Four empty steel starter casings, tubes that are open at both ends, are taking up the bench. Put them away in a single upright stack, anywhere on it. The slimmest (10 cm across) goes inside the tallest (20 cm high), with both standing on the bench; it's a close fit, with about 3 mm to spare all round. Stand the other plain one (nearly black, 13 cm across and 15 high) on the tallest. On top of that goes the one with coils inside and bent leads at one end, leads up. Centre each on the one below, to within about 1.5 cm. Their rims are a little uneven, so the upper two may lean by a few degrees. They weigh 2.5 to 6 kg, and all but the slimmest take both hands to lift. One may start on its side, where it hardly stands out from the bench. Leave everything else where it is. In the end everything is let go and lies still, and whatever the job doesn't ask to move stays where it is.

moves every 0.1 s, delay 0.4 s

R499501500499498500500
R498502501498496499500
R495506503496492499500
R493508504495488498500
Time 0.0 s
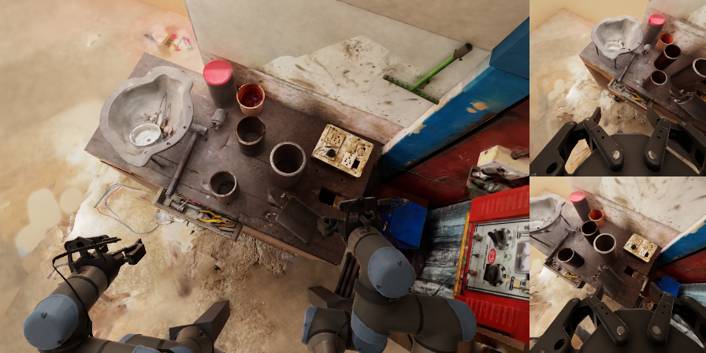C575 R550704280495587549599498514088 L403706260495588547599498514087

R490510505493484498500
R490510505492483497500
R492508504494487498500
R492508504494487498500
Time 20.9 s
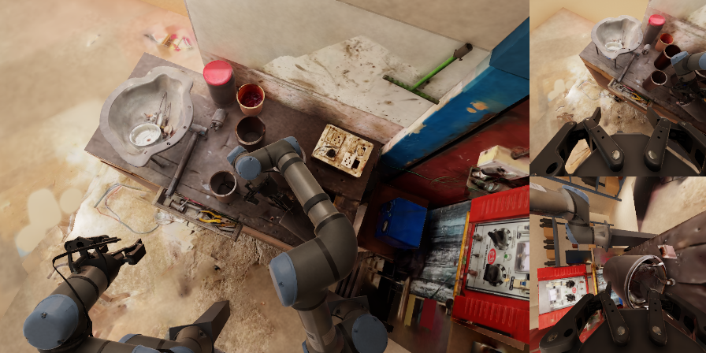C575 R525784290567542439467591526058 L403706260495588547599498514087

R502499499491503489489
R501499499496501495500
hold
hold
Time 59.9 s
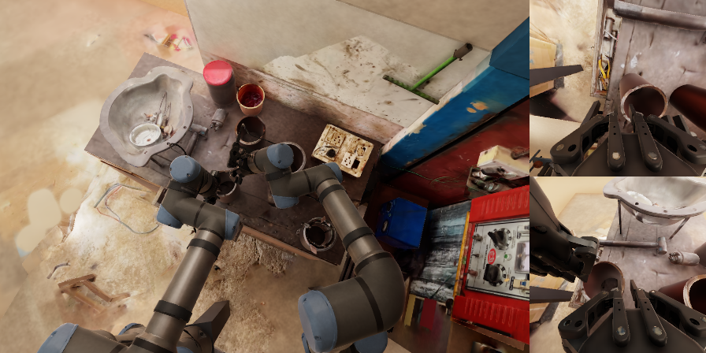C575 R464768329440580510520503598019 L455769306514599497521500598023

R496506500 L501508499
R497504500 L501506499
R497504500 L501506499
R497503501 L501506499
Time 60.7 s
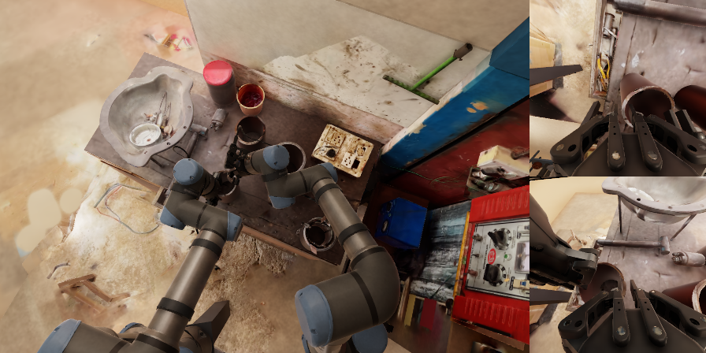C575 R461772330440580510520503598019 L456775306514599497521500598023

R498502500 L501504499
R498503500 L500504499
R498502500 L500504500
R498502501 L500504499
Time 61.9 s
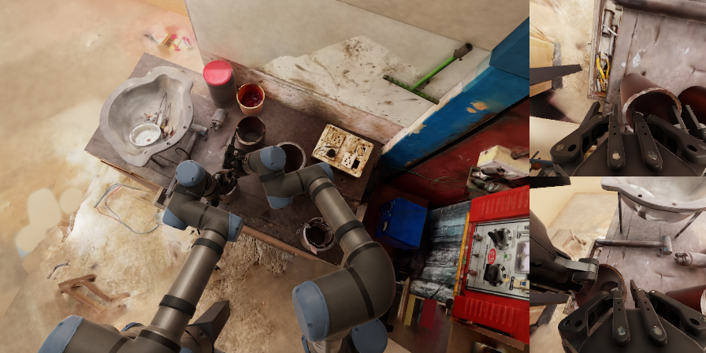C575 R458775330440580510520503598019 L457778305514599497521500598023

hold
hold
hold
hold
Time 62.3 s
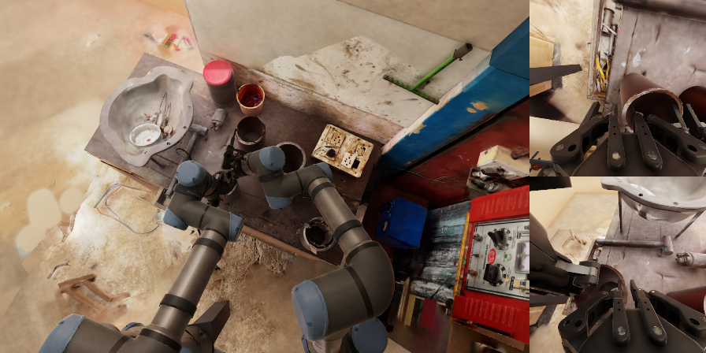C575 R458776330440580510520503598019 L457779305514599497521500598023

R500500500500500500491 L500500500500500500487
R500500500500500500491 L500500500500500500487
R500500500500500500492 L500500500500500500487
R502500502 L500501498
R503497501
R502497502
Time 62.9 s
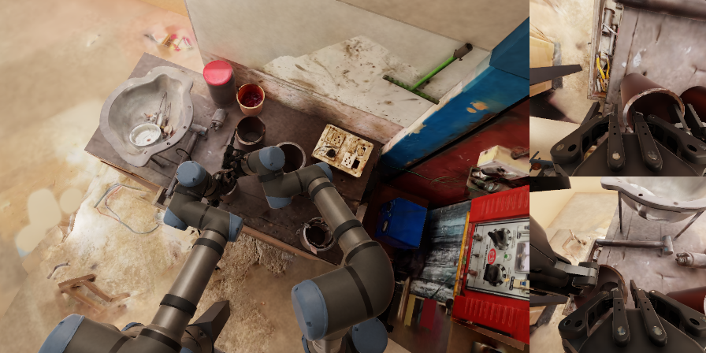C575 R457776330440580509520504598012 L457779306513599498521500598013

R503497500 L500501498
R501497501
R501498501
R501498501
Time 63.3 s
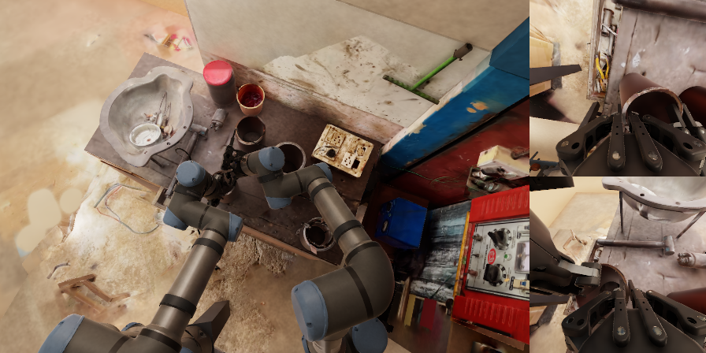C575 R458776329440580509520504598011 L457779305514599497521500598010

R501498501
R501498501500500500489 L500501499500500500489
R501498501500500500489 L500501499500500500489
R501498501501500500490 L500501499500500500489
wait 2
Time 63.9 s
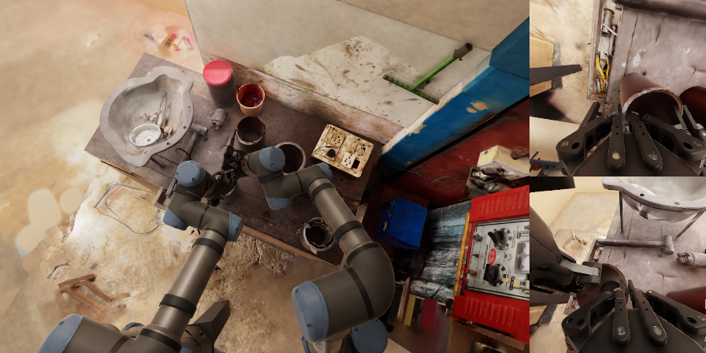C575 R458775329440580509520504598010 L457779306514599497521500598010

hold
hold
hold
hold
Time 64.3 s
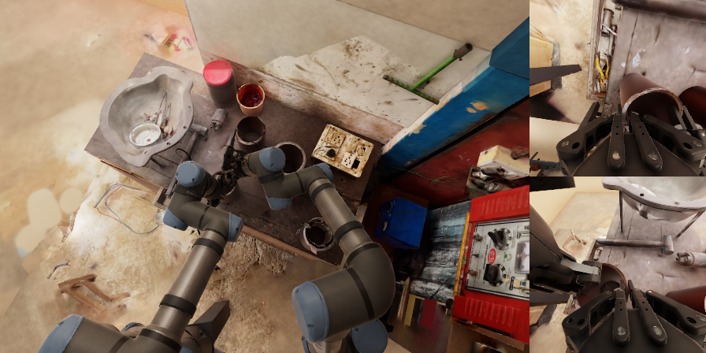C575 R458775329441580509520503598010 L457779306514599498521500598010

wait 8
R499499501 L501500499
R499499500 L501499500
R499498500 L501498500
R499498500 L501498500
R499497501 L502498500
R499497501 L502498501
R499494501 L502496501
R499492501 L503494501
R500485501 L504487501
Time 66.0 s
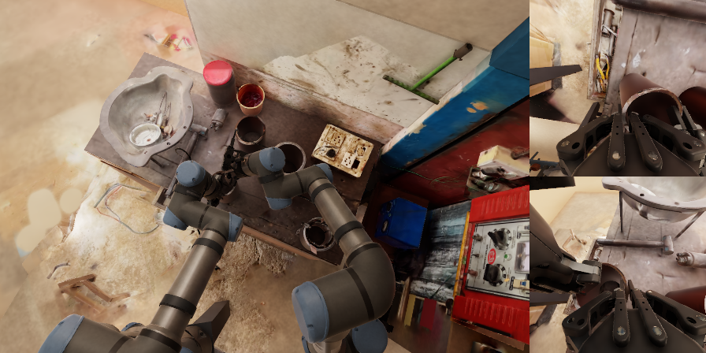C575 R458775329441580510520503598010 L456779306513599497520500598010

R501479502 L505482502
R503470503 L506472503
R504465503 L507467503
R505455503 L509458503
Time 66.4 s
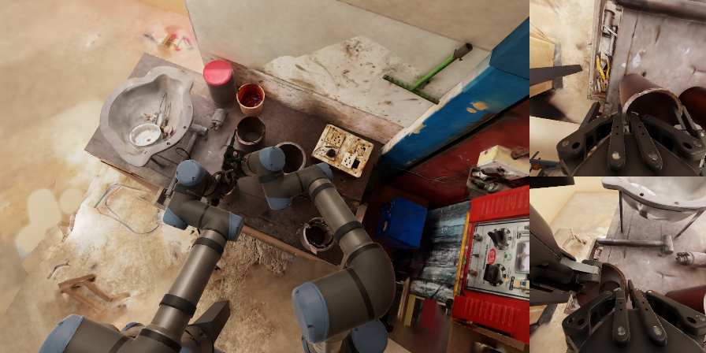C575 R459774329441580509521504598010 L457778305513599497520501598009

R506451503 L510454503
R507445504 L511448504
R507443503 L511446503
R507442504 L511445503
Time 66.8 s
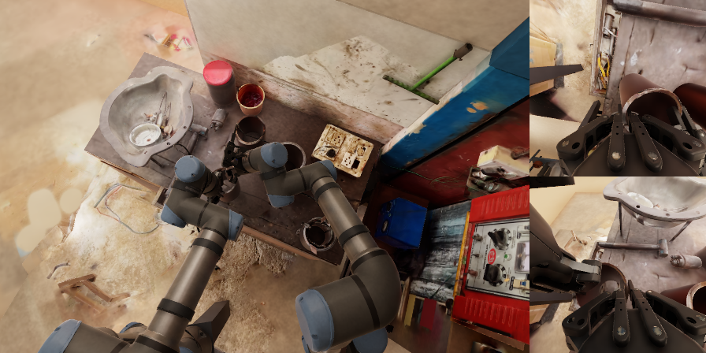C575 R460764330441580509521504598010 L458767306513599497520501598009

R507443503 L511446503
R509447504 L513450504
R511451504 L515453504
R513458505 L517460505
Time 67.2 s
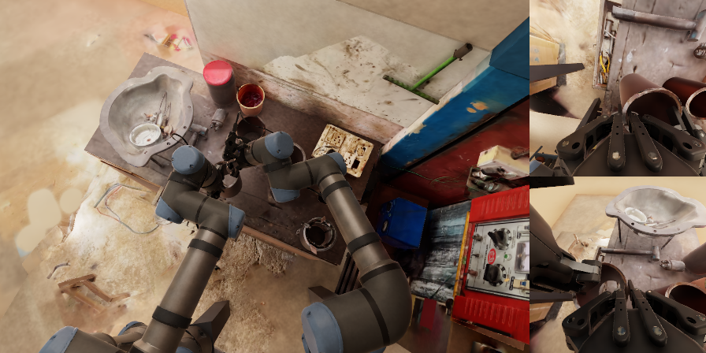C575 R464746331441580509521504598010 L462749307513599497520501598009

R515464506 L519466506
R519473507 L522475507
R521478508 L524480507
R519486507 L523489506
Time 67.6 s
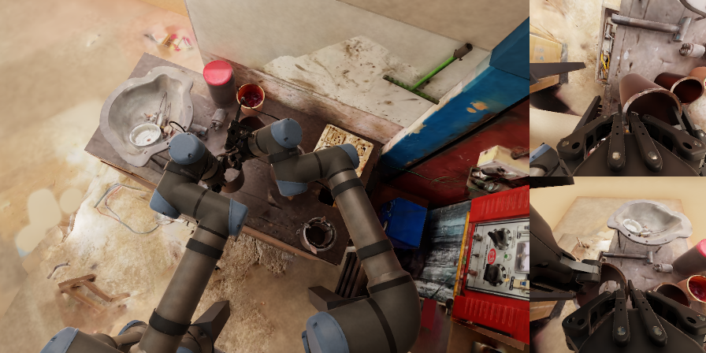C575 R468729332441580510520503598010 L466732309513599497520500598009

R516490506 L520493506
R514494505 L518497505
R511494504 L515497504
R511495504 L515498504
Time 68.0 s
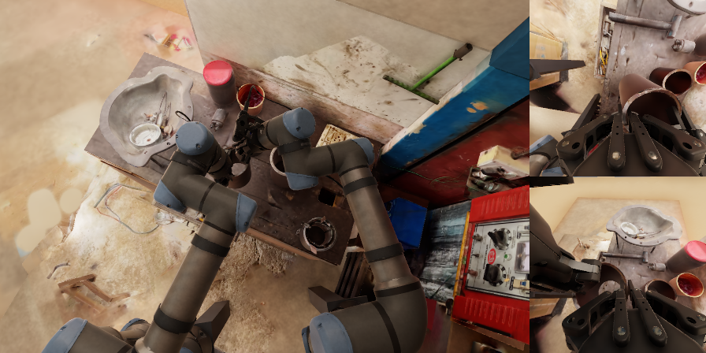C575 R475722335441580509520504598010 L473725311513599497520500598009

R511495505 L516498504
R514495506 L518498505
R511495504 L515498504
R512496504 L516498504
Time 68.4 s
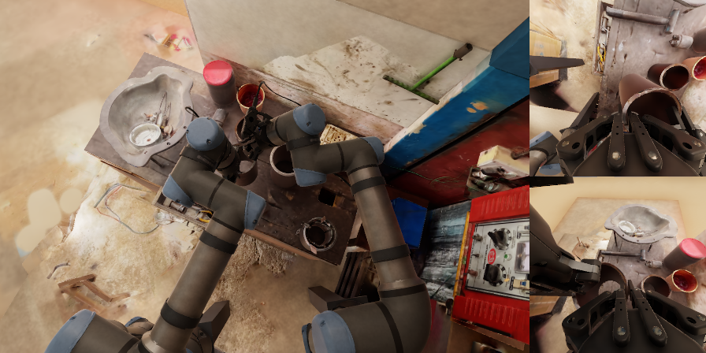C575 R480722336441580509520504598010 L478725313513599497520500598009

R513496505 L517499504
R515496506 L519499505
R512496504 L516499504
R511496505 L515498504
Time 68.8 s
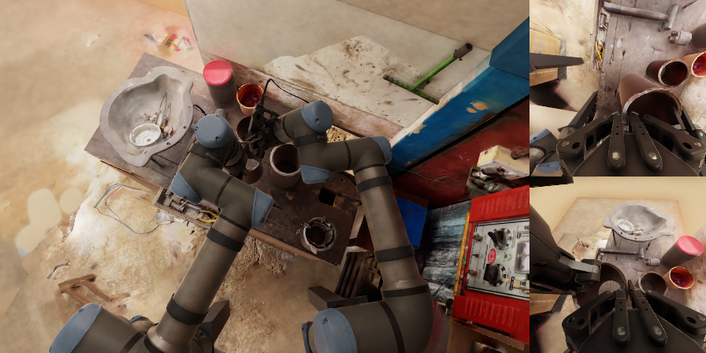C575 R485721338441580510520503598010 L483724314513599497520500598009

R512496505 L516499504
R514496505 L518499505
R512496505 L516499504
R512496505 L516498504
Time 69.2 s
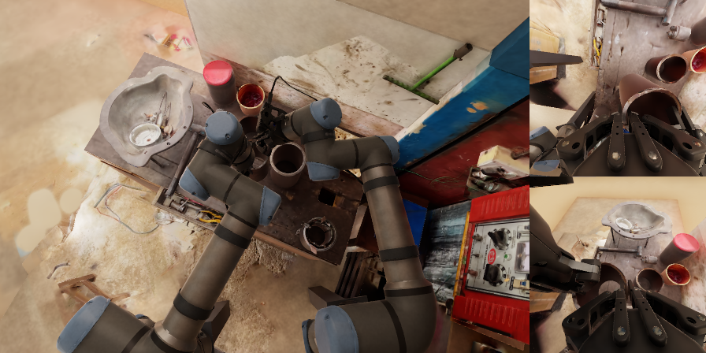C575 R490721339441580509520504598010 L488724316513599497520500598009

R512496505 L516498505
R514496506 L518499505
R511496504 L515498504
R511496504 L516499504
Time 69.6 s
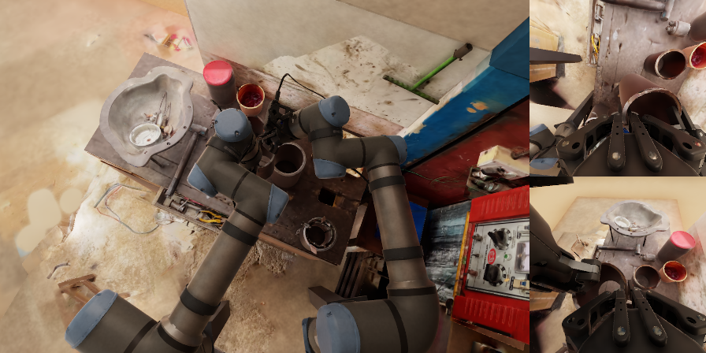C575 R495721341441580509520504598010 L493724318513599497520500598009

R512496505 L517499505
R515496506 L519499506
R511496505 L515499505
R511497504 L515499504
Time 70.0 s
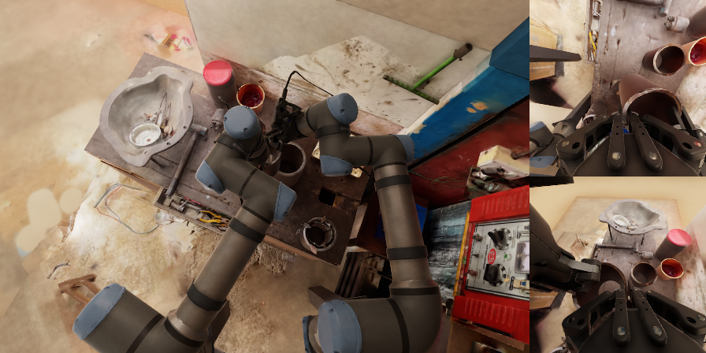C575 R500721343441580510520503598010 L498724319513599497520500598009

R511497504 L515499504
R513497505 L517499505
R511497505 L515499505
R510498505 L514499504
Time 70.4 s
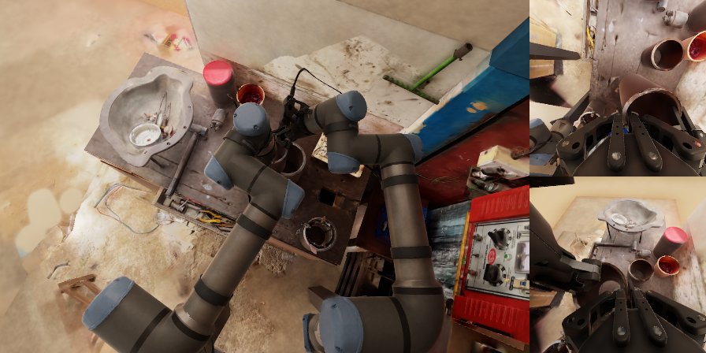C575 R505721344441580510521503598010 L503724321513599497520500598009

R509498504 L513499504
R508497504 L512499504
R507497504 L511499503
R506498503 L510499503
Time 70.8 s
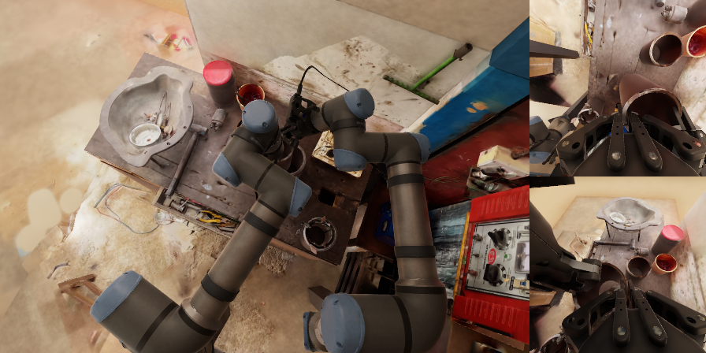C575 R510721346441580510521503598010 L508724322513599497520500598009

R504498502 L509499502
R504498502 L508499502
R503498502 L507499502
R503498502 L508499502
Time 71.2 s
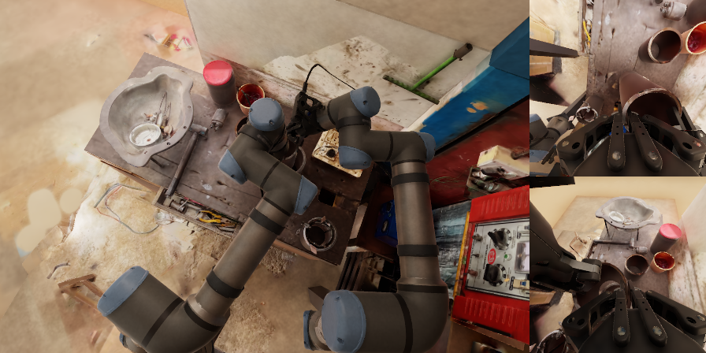C575 R514721347441580510520503598010 L511724324513599497520500598009

R503497502 L507499502
R502497502 L507499502
R502497502 L507499502
R501498502 L506499501
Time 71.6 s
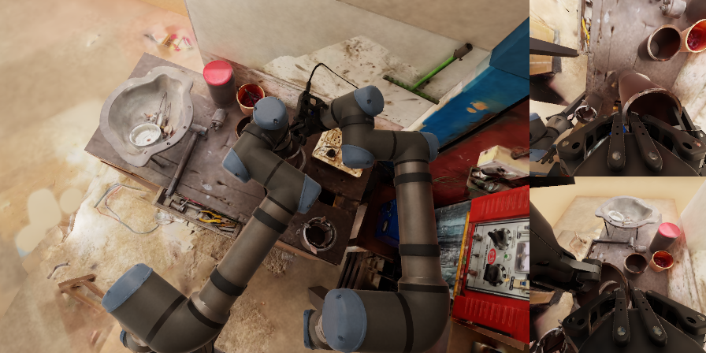C575 R516721348441580510521503598010 L513724324513599497520500598009

R501498501 L506499501
R500498501 L504499501
R500498501 L505499501
R500497501 L504499501
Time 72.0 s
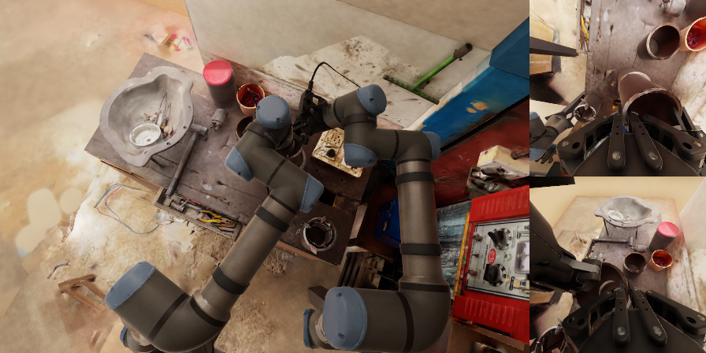C575 R517721348441580510521503598010 L515724325513599497520500598009

R501497501 L505499501
R501497501 L505499501
R500498501 L505499501
R500498501 L505499501
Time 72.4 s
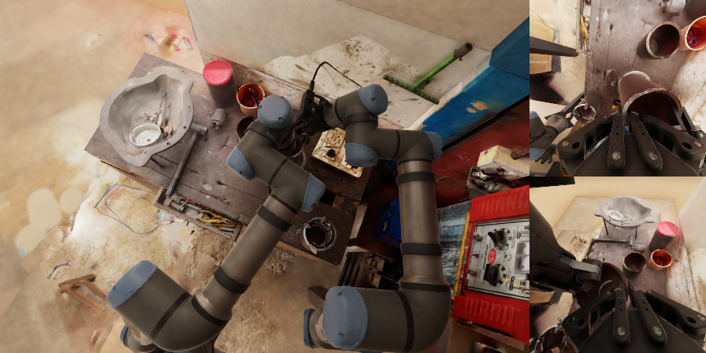C575 R518721348441580510521503598010 L516724325513599497520500598009

R500498501 L505499501
R500498501 L505499501
R500498501 L505499501
R500497501 L505499501
